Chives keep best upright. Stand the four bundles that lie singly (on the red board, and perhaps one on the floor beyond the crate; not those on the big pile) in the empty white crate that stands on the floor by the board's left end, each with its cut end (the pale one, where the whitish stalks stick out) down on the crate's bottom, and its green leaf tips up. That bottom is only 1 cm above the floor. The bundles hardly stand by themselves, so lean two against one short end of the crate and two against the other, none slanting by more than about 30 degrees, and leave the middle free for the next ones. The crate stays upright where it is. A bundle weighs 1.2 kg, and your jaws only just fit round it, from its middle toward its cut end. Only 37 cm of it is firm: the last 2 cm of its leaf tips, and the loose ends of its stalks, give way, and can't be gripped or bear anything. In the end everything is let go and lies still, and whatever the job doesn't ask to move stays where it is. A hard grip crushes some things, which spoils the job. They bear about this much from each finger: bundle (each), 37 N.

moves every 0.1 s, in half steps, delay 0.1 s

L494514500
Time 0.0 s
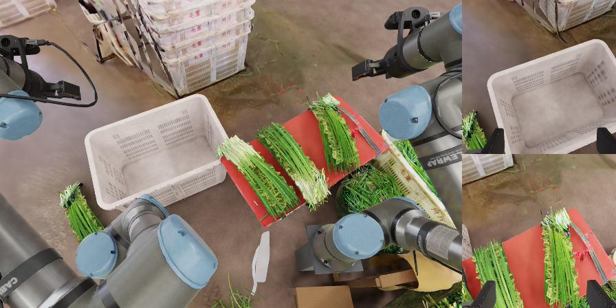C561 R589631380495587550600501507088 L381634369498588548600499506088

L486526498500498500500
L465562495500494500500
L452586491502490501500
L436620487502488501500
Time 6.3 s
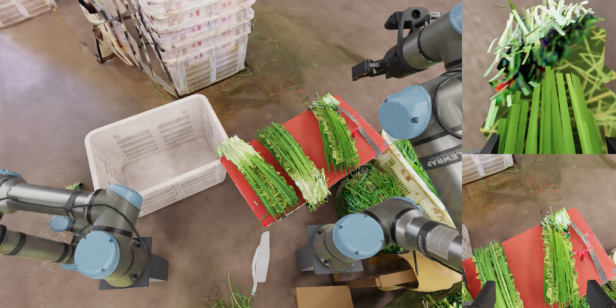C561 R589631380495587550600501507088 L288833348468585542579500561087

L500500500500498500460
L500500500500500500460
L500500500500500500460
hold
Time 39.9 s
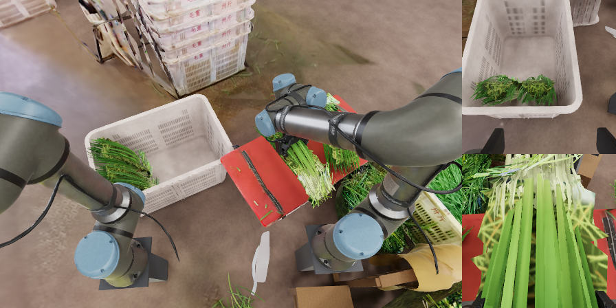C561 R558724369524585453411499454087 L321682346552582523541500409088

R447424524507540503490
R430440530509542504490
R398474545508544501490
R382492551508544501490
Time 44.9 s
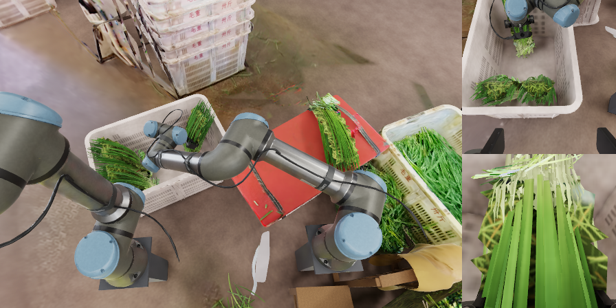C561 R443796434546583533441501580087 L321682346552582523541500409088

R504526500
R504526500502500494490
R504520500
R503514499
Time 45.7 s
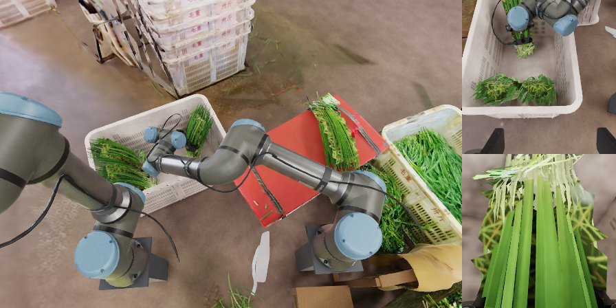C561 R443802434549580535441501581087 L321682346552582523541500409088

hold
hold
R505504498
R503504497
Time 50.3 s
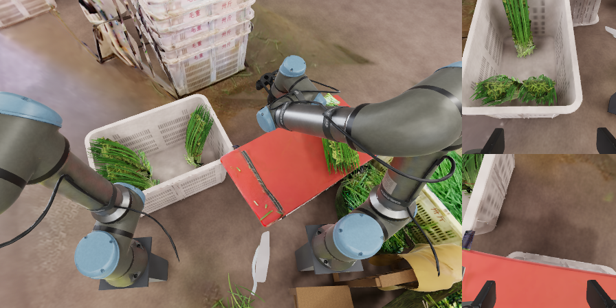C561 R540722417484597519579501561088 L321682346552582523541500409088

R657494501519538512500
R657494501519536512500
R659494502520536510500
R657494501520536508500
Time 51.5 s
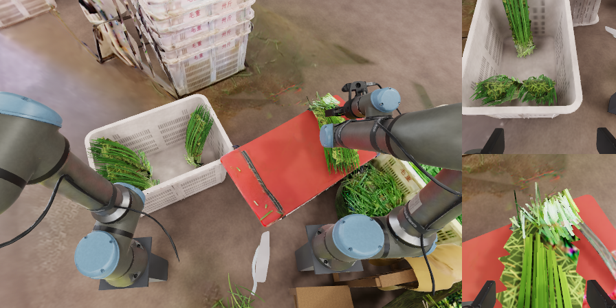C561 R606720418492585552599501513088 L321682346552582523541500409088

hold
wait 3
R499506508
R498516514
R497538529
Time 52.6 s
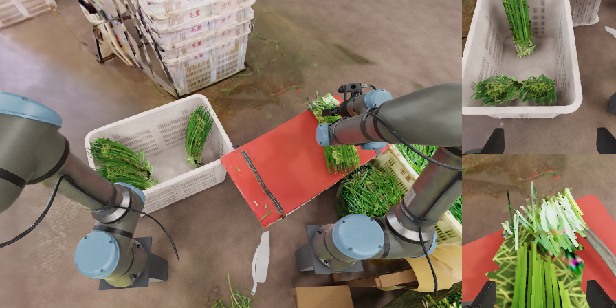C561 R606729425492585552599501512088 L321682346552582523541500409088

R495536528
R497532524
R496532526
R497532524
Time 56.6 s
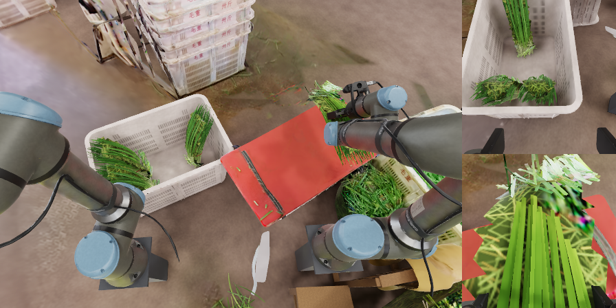C561 R604716414486587548596500528086 L321682346552582523541500409088

R392468489494454498490
R373484488494454498490
R352506483494452498490
R347512483495452496490
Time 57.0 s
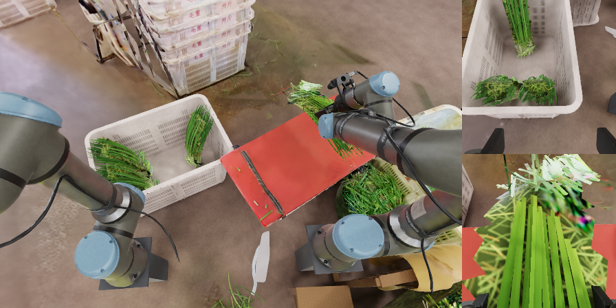C561 R584711412475589538584501554086 L321682346552582523541500409088

R341516483495452496490
R341518483496454494490
R341518483496454494490
R341518483496454494490
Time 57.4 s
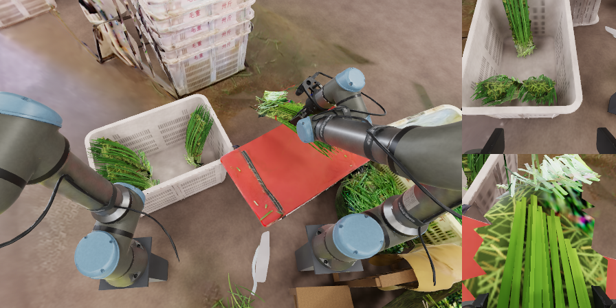C561 R556714408468591526564501576086 L321682346552582523541500409088

R341518483496454494490
R342518481496454494490
R340518480498454495490
R342520481498452495490
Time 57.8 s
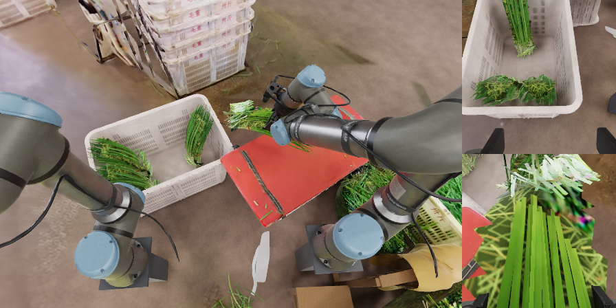C561 R527718405465593514540501592086 L321682346552582523541500409088

R342520481499452493490
R341518483499454493490
R342518481499454493490
R342518481499454493490
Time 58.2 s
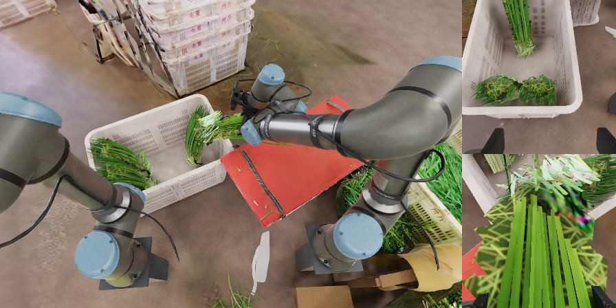C561 R498721402467594503511501599086 L321682346552582523541500409088

R343520482501452492490
R342518481501454492490
R352518483502456494490
R360516484500460494490
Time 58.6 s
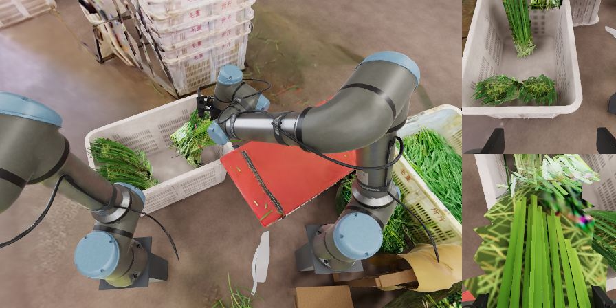C561 R470725398473596494482501598086 L321682346552582523541500409088

R389514487502466496490
R407510490502472496490
R440508493501482498490
R457504495501488498490
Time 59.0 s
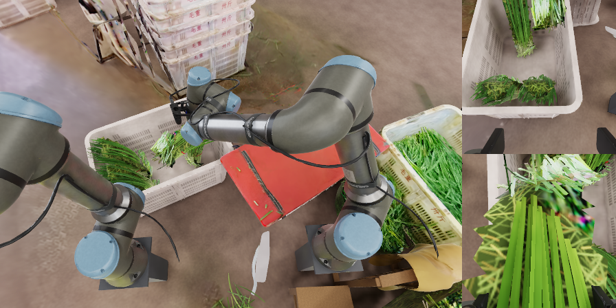C561 R450728396477597489462501593086 L321682346552582523541500409088

R484500498
R492498499
hold
hold
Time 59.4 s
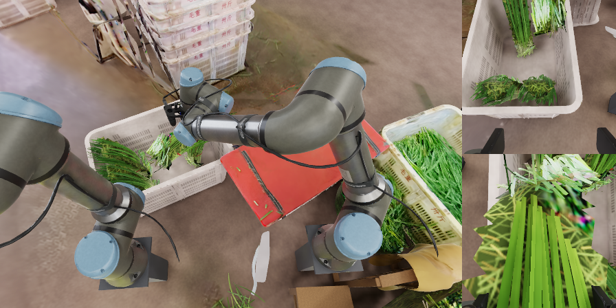C561 R447729395478597488459502591086 L321682346552582523541500409088

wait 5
R497510503503500499490
R498524504502500496490
R497560507504500491490
R499586508505500489490
R497618512507500483490
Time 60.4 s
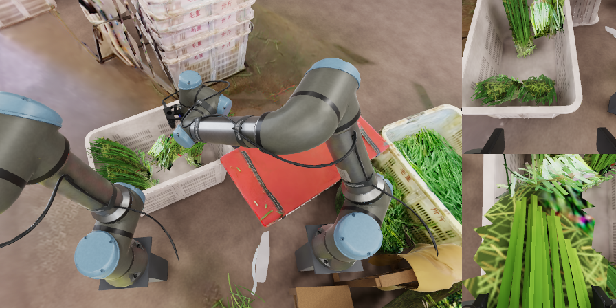C561 R446735396481598490459501591086 L321682346552582523541500409088

R497630514507500483490
R498638514509500478490
R500634515511500479490
R506622513514500471490
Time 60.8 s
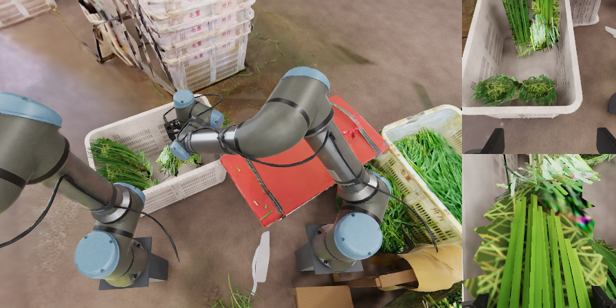C561 R446757399493600495459501591086 L321682346552582523541500409088

R510612513514500467490
R518596509517500459490
R524588510520500456490
R530578510521500453490
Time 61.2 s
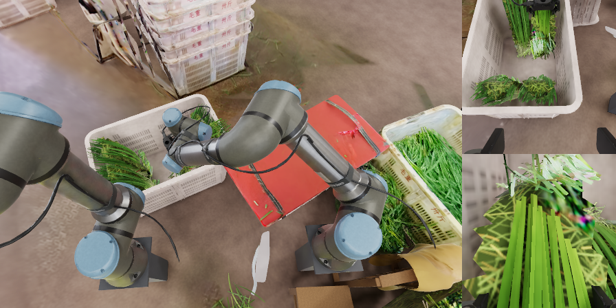C561 R447777401514599505459501591086 L321682346552582523541500409088

R533574514521500454490
R537568515518500456490
R540566514519500458490
R535556510514500465490
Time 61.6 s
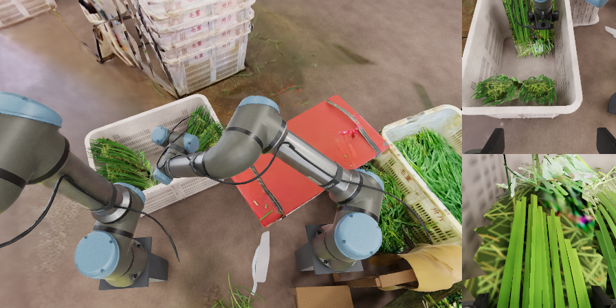C561 R453790404541590517459501591086 L321682346552582523541500409088

R527548507511500472490
R516536504507500483490
R508532501504500491490
R503526497
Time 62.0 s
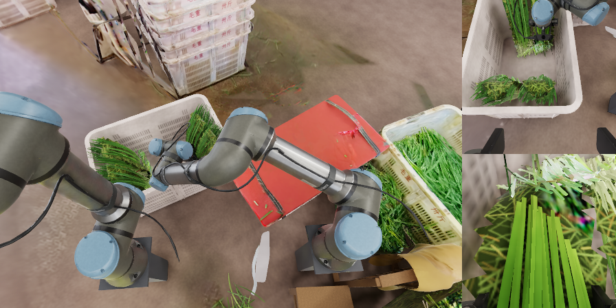C561 R457797405554581523459501591086 L321682346552582523541500409088

R503526497502500496490
R505520498
R504514500
R504506500
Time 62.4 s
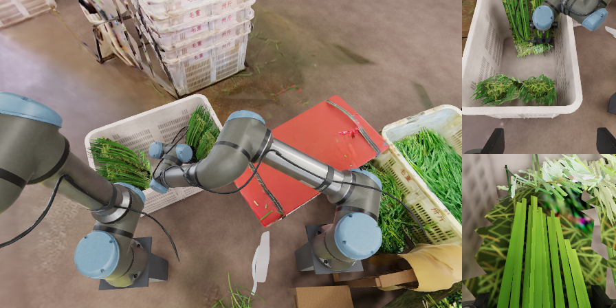C561 R456801405555580524459501591086 L321682346552582523541500409088

R504504500
R504504500499500497514
R505504498
R504504500
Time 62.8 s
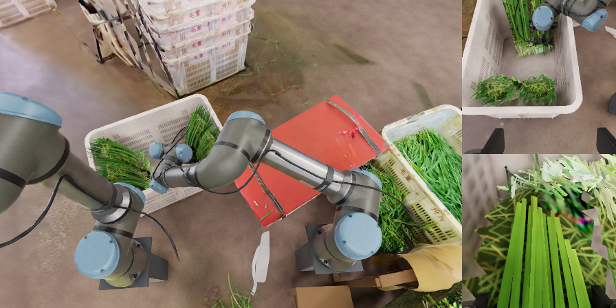C561 R456802405555580524459501591086 L321682346552582523541500409088

R504502500
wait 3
R501506498
R499508497
R491518494
R485526494
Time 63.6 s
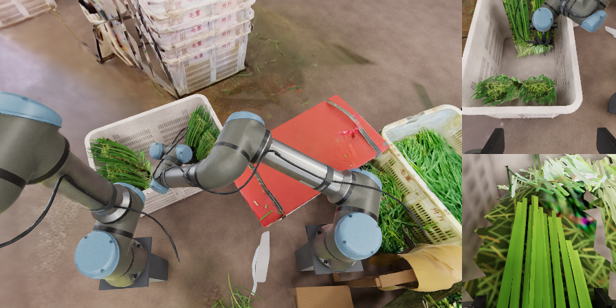C561 R457803405556579524459502591088 L321682346552582523541500409088

R477530488
R471526486
R450500475
R433476468
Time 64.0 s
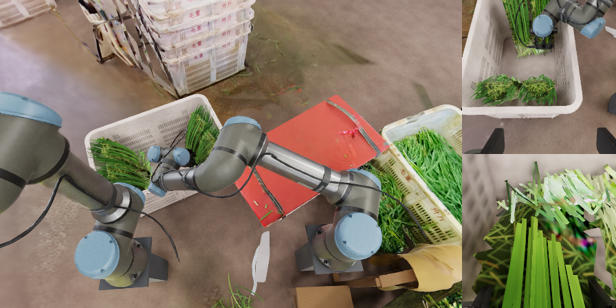C561 R453807403556579524459502591088 L321682346552582523541500409088

R430434470495500513500
R441412474489500526500
R461372484482500544500
R471352491477500556500
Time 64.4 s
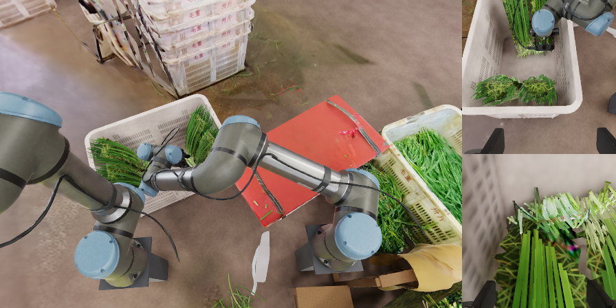C561 R442796398548586520459502591088 L321682346552582523541500409088

R483336495473500562500
R480334496472500564500
R482332497472500564500
R482332497472500564500
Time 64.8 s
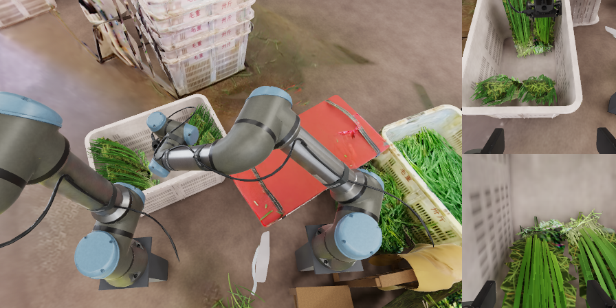C561 R438767397512599504458501591088 L321682346552582523541500409088

R483334495473500562500
R483336495473502562500
R486358497476502553500
R488378497481500546500
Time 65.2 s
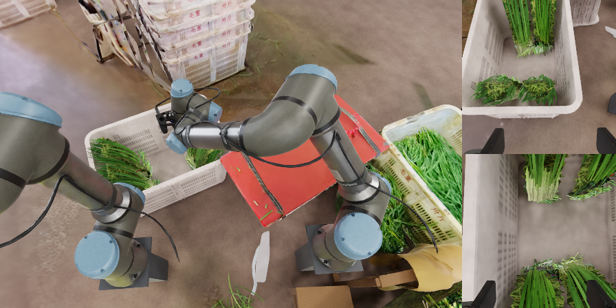C561 R435735396469594485459501591088 L321682346552582523541500409088

R492418499488500530500
R496442498492500520500
R498474499496500509500
R498486499
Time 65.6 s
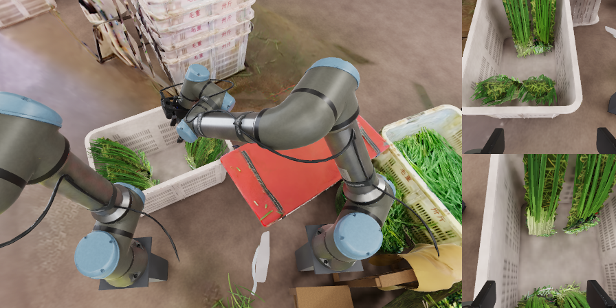C561 R434724396456587480459501591088 L321682346552582523541500409088

R497496501
R497496501
R498496499
hold
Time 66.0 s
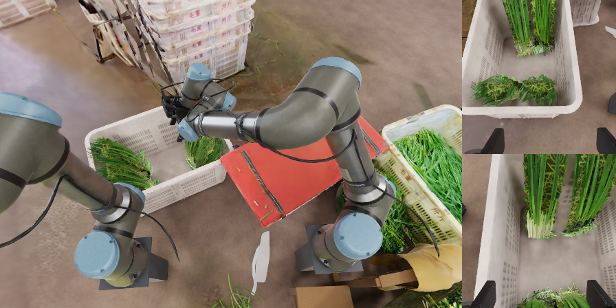C561 R434723396455587479459500591088 L321682346552582523541500409088

hold
hold
hold
hold
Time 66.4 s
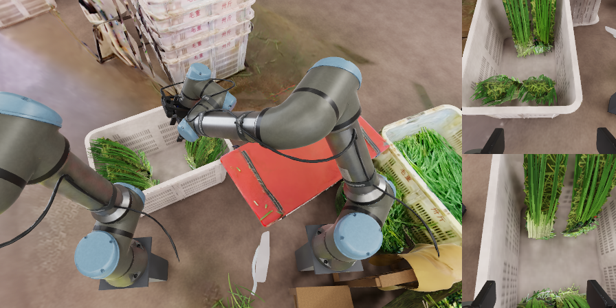C561 R434723396455587479459500591088 L321682346552582523541500409088

hold
hold
hold
hold
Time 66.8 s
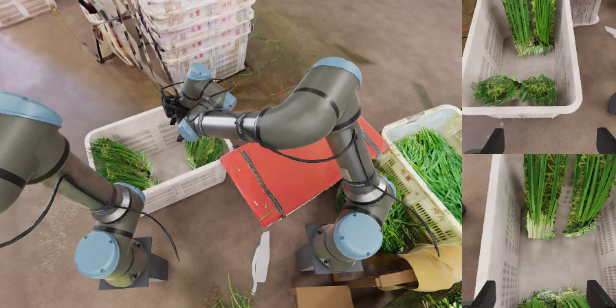C561 R434723396455587479459500591088 L321682346552582523541500409088

hold
hold
hold
hold
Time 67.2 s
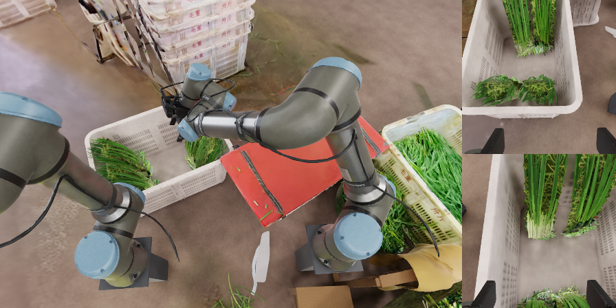C561 R434723396455587479459500591088 L321682346552582523541500409088

done
